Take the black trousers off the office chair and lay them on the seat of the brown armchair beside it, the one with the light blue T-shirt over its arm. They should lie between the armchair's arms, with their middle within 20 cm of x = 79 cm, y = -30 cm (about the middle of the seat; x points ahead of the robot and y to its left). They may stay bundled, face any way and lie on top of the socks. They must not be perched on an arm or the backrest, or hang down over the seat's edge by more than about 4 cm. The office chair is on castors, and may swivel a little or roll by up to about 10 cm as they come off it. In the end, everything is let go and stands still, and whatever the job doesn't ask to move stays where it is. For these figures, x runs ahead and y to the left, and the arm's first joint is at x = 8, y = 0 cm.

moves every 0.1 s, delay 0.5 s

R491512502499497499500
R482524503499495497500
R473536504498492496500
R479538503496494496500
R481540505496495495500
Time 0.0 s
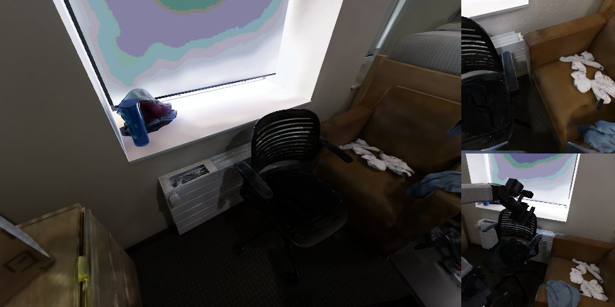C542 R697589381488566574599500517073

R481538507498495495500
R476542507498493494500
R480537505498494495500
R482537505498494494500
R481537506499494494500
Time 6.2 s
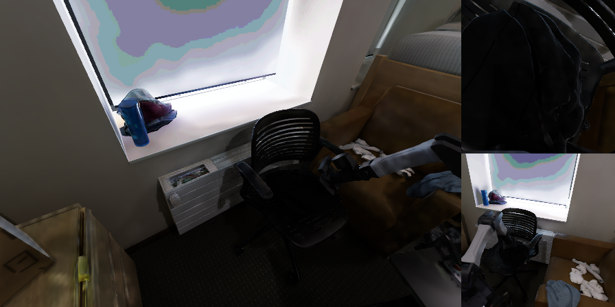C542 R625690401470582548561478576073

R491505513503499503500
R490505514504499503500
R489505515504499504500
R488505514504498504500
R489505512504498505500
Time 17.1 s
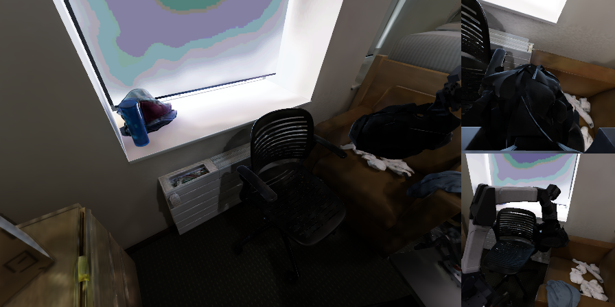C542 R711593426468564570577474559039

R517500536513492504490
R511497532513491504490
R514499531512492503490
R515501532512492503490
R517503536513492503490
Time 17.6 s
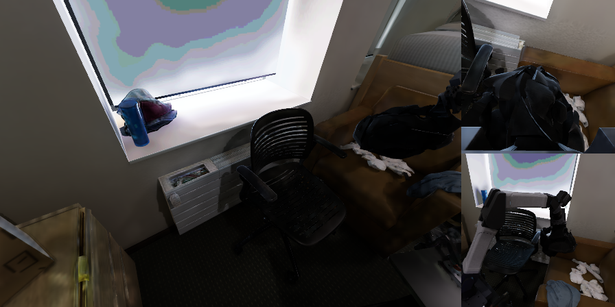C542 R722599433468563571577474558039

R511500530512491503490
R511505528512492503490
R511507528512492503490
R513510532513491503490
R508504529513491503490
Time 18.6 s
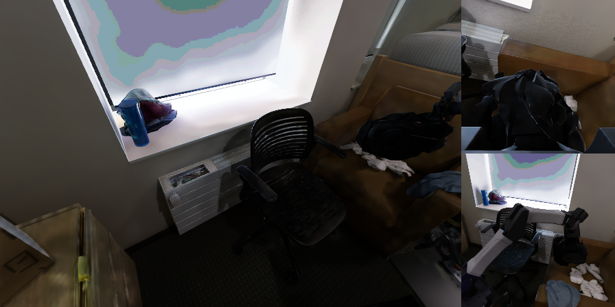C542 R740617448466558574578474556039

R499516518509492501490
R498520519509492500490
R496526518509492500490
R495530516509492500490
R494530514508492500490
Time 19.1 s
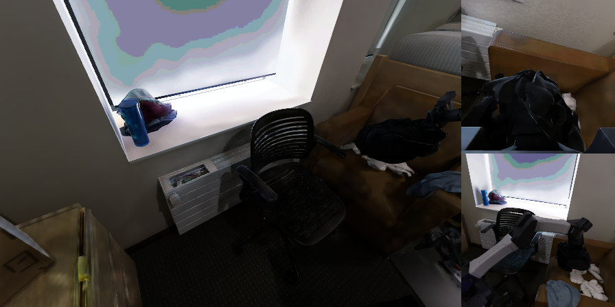C542 R746628452466558574579475556039

R493534511507493500490
R493540509506493500490
R493539507505493500490
R494542506504494500490
R495542504504494499490
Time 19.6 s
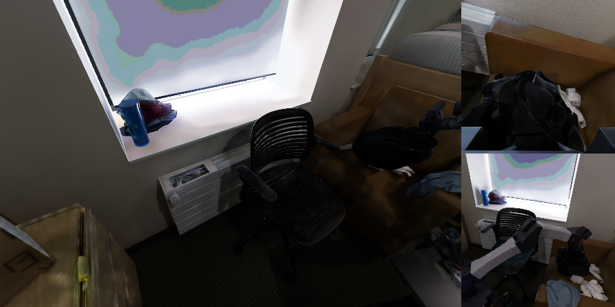C542 R747642454466559573578474557039

R495532505505494499490
R496532504505494499490
R496530504504494499490
R495536501502495500490
R492533499501495501490
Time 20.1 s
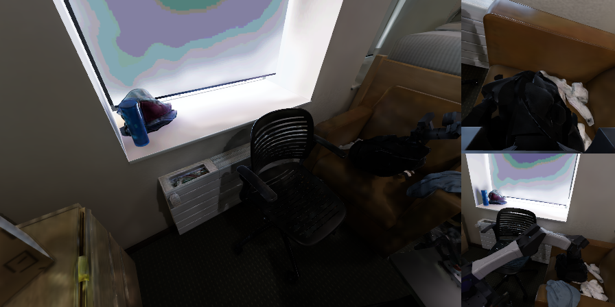C542 R747658454466561571577475559039

R488536497499494502490
R484538495498494503490
R483541494497494503490
R482543491496495504490
R481545490495495504490
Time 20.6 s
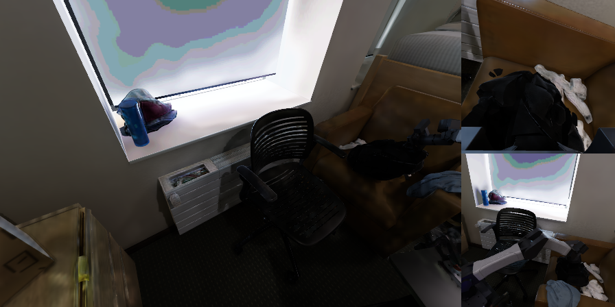C542 R751664455469560574576469557039

R481548489494495505490
R480550488494495505490
R480553486493495505490
R478554484492495505490
R478553484492496506490
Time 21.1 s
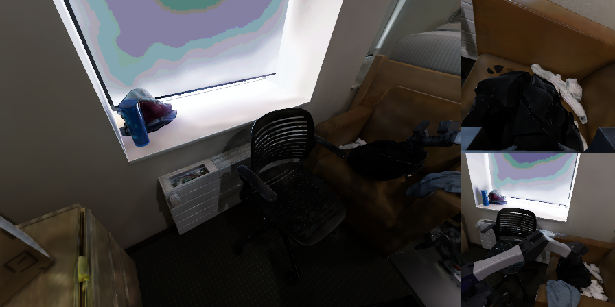C542 R753665457470559575574465557038

R477553483491496506490
R477553483491496506490
R477553482491496506490
R477554482491496506490
R477554482491496506490
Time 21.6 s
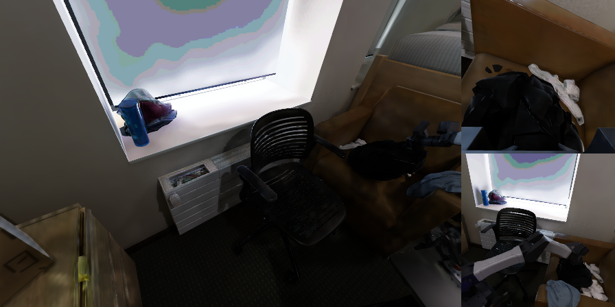C542 R754666458470558576573463557038

R477553481490496506490
R477553481490496507490
R477553480490496507490
R477553480489496507490
R476553480489496507490
R476553480489496507490
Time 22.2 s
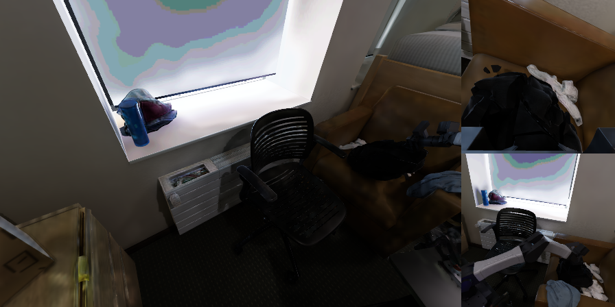C542 R754666459470557577573462557038

R476553479489496507490
R500500500500500500490
hold
R499502499
R498503499
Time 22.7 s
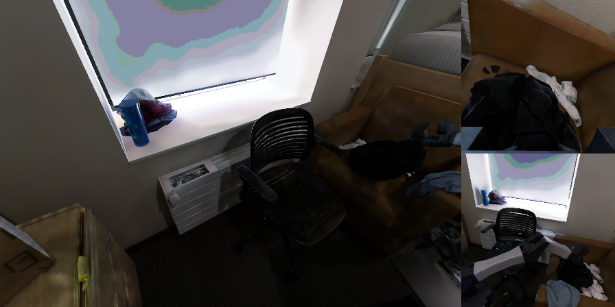C542 R754666459470557577573462556038

R498503499
R498503499
R498503499
R499503499
R499503499
R498504499
R498503499
R499503499
R490498494497503506490
R481493490495507511490
R475492486492510517490
R470490485491511520490
R477501490491509519490
R485513495493507517490
R487513497495503513490
R490521498495502511490
R492528497495501511490
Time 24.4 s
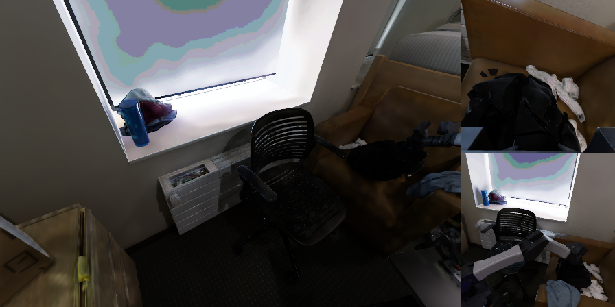C542 R752665457473557578581470550037

R493532497495501511490
R491532493494500510490
R489535490493500509490
R488537489492500508490
R488539489491500508490
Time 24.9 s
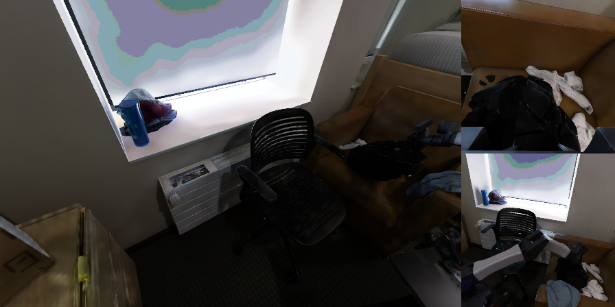C542 R753665458474556578588480543037

R488542488491500508490
R488544486490501508490
R487547484489501508490
R488549484489501508490
R487549483488501508490
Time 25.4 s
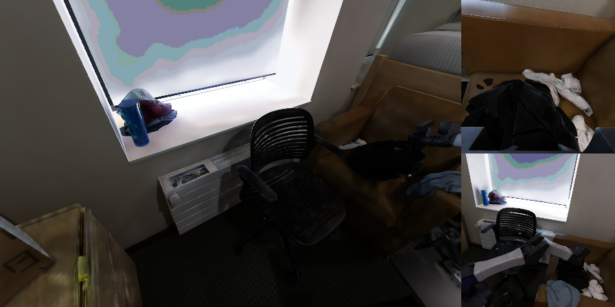C542 R755666460473553580589482542037

R486549481488500507490
R486548479488500506490
R486549479488500505490
R486549479488500505490
R486549479488500505490
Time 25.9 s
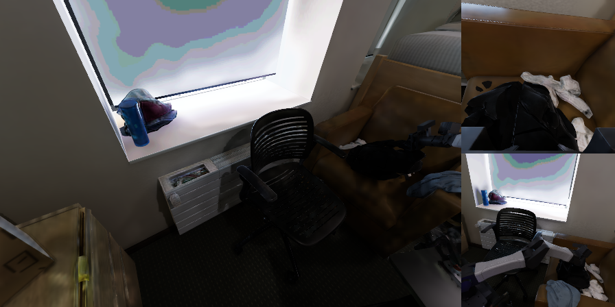C542 R756666462472551581590484541037

R486549479488500505490
R486549479488500505490
R486549479488500505490
R486549479488500505490
R486549478488500505490
R486548479488500505490
R486548478487499505490
R484547479487499505490
R484546479487499504490
R485547478487499504490
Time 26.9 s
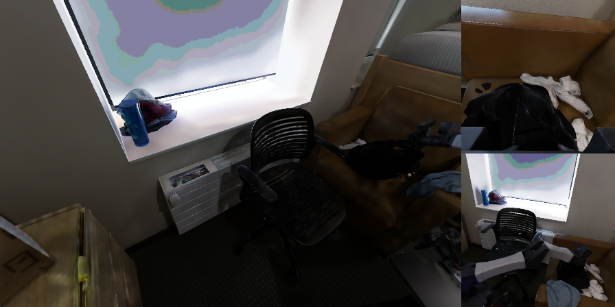C542 R756667462472551582590485540036

R484547478487499504490
R484547478487499504490
R484547478487499504490
R484547478487499504490
R484547478487499505490
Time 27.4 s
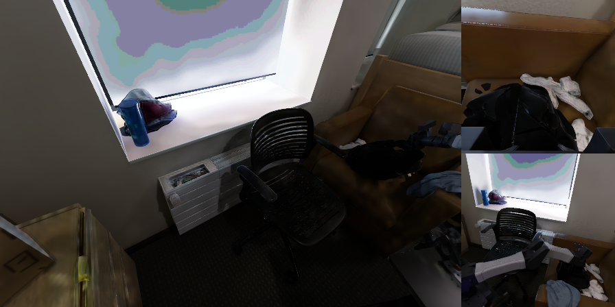C542 R757666463472550582590485540036

R500500500500500500490
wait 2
R499502499
R500503499
R496485496499498499490
R492467494499496498490
R485453489499494497490
R479440486500493497490
R469441482501491497490
R462444481503489498490
R468447487506489498490
R470451490509489497490
R473454490511489496490
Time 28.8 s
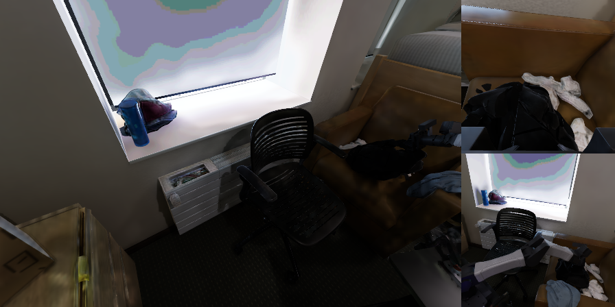C542 R754664459472554580589485542036

R480455492511490496490
R484468497510492498490
R490479503510495498490
R499491507510497498490
R504502510510497498490
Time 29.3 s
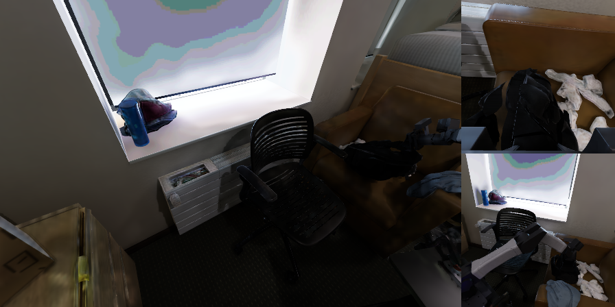C542 R739661449465559573585487551036

R514509516508500500490
R522519519506503501490
R530525522504506502490
R531532519501508503490
R517532508498505502467
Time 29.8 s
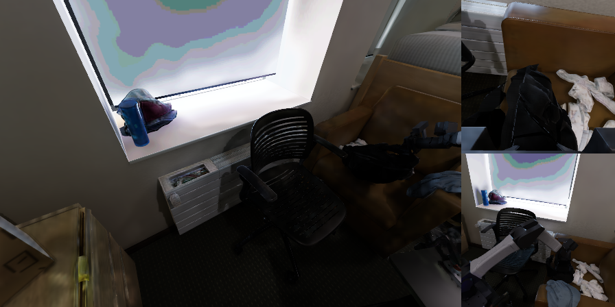C542 R734662446462559571582487555036

R508537501494504504467
R498536495491502508467
R498535495489502510490
R495533490489501510490
R496535488488502509490
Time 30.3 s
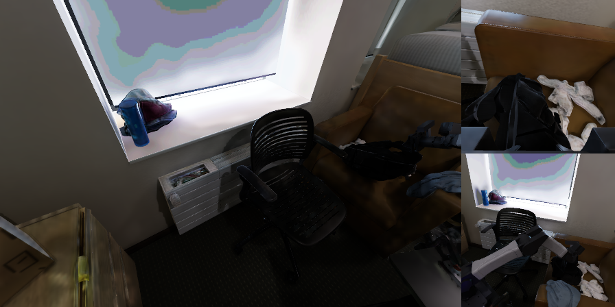C542 R750664456470550581587479544033

R497537486488502509490
R498538487488503508490
R499540485488503508490
R499541484488503507490
R500543484488503506490
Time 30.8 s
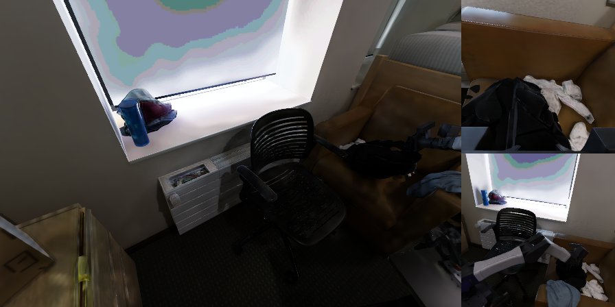C542 R753666460471548583589481542033

R500544484487504506490
R500545483487504506490
R499545482487504505490
R499545480487503504490
R498545480487503503490
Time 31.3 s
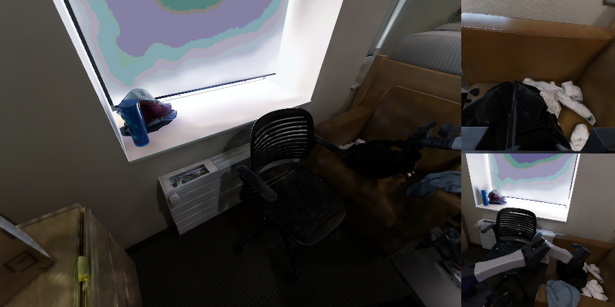C542 R755667462470546584590485541033

R498545480487503503490
R498545479487503503490
R498545479487503503490
R498545479487503502490
R498545479487503502490
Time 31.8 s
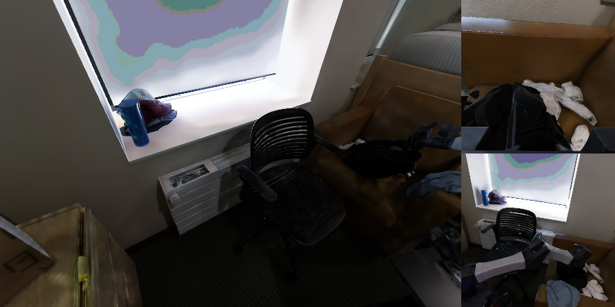C542 R756667463469545584591488540033

R498545479487503502490
R498545479487503502490
R498545479487503502490
R498544479487503502490
R498545479487503502490
R500500500500500500490
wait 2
R500502499
R500502499
R500502499
R500503499
R500502499
R500502499
R500503499
R500502499
R500503499499500500540
R500502499499500500540
R500502499499500500540
R493505496498497502519
R486507495497496503500
R485507496497495503500
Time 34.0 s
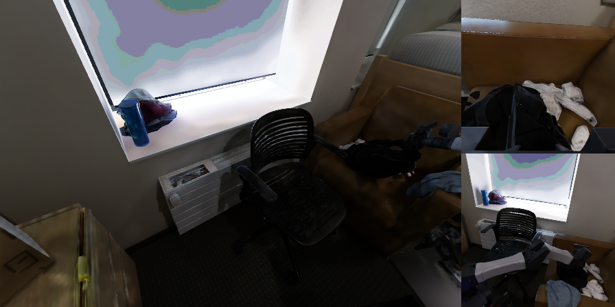C542 R756666464469545584591488540034

R485506496497495503500
R491495484498496503500
R497483472498496503500
R499467462499497502500
R505445466504498499500
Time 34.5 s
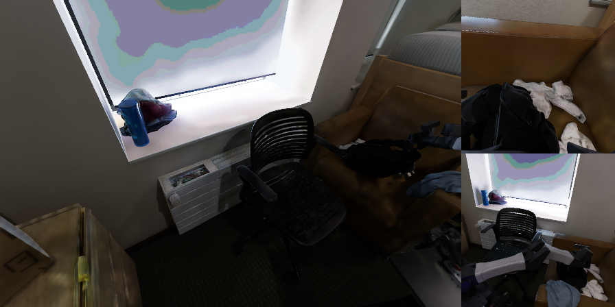C542 R760666464475545586592484535073

R515429489512500496500
R520424513518500494500
R526428528521501492500
R528435527520502492500
R528437526519502492500
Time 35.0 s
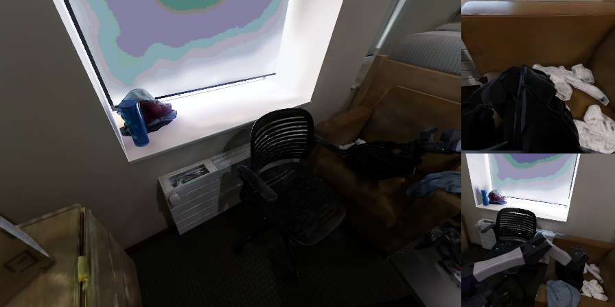C542 R752674447467556576591500541074

R528437526519502492500
R520421511518503492500
R516427509516502492500
R507425493513502493500
R500430484511502494500
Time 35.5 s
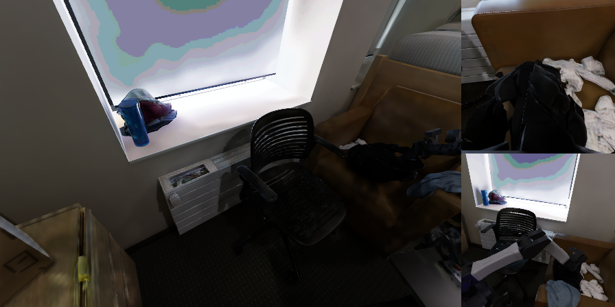C542 R750670444464556575591502542074

R492441466505503497500
R496463476502503498500
R504480492502504497500
R508498500501504498500
R508509499499504499500
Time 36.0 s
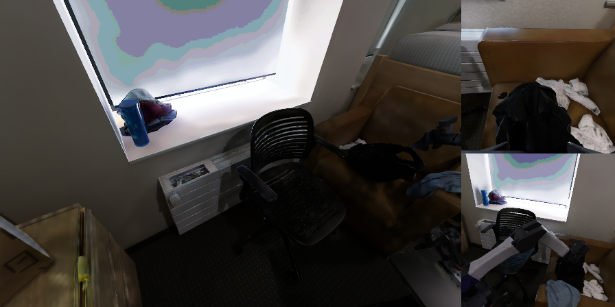C542 R751645443466547582590491542074

R508510499499504499500
R508509499499504499500
R508508500499504498500
R508506500499504499500
R507505501499503499500
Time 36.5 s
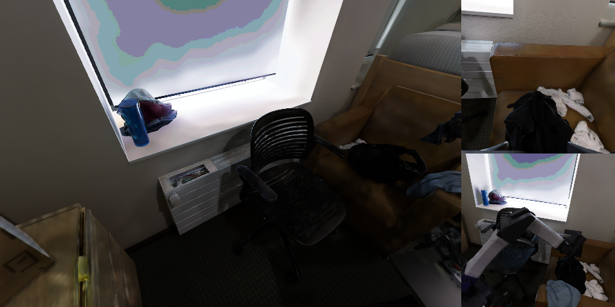C542 R748633437466544583590489543074

R504505500
R501505500
R501505500
R500505499
R499504499
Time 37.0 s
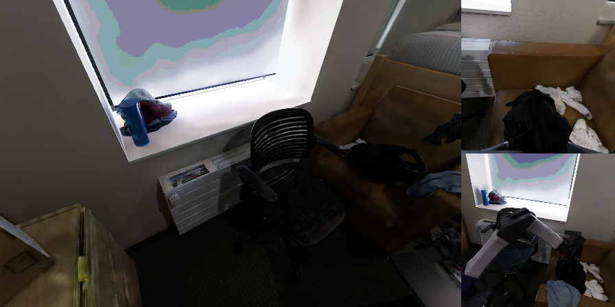C542 R749634437469545584590487541074

hold
hold
hold
hold
hold
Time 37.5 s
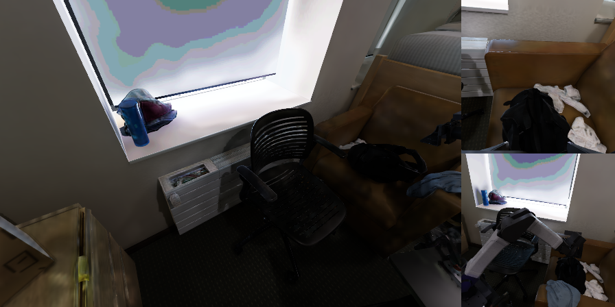C542 R749635437470546584591488540074

hold
hold
hold
hold
hold
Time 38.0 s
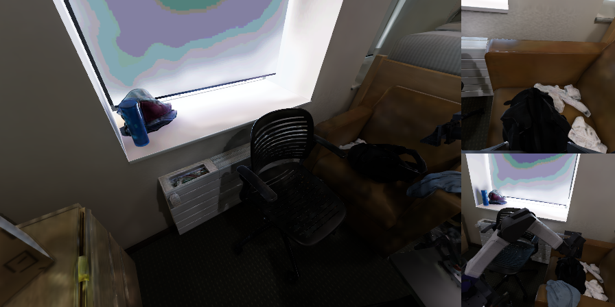C542 R749635437470546584591488540074

hold
hold
hold
hold
hold
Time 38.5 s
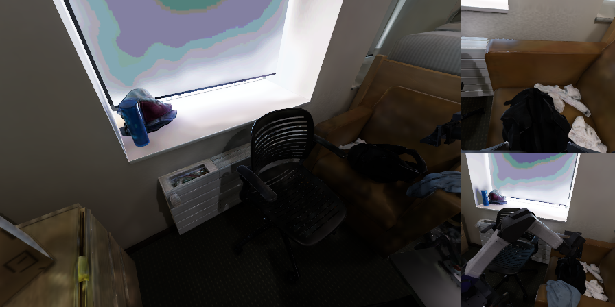C542 R749635437470546584591488540074

done
